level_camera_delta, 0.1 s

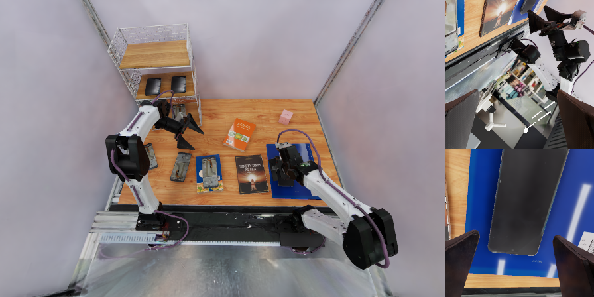R 293 794 330, 10 86 50, 97 -19 13, 83. L -125 655 434, 84 54 -9, 52 -75 41, 83. Camera 864, -1 86 51, 100 1 0

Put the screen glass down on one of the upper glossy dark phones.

R500512503502501500501 L500500500500500500501
